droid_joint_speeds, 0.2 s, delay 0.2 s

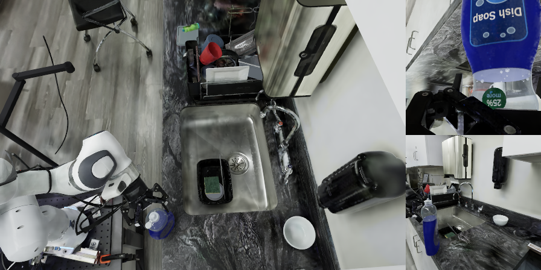R joints 26 -28 -8 -167 -71 123 129, 373 -36 187, 40 -66 -64, 86 51 1, 88. Camera 515 -189 1085, 5 45 -89, 99 -12 -1

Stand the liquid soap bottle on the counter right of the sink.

[-0.03, 0.00, 0.02, 0.00, 0.00, 0.02, 0.00, 0.00]
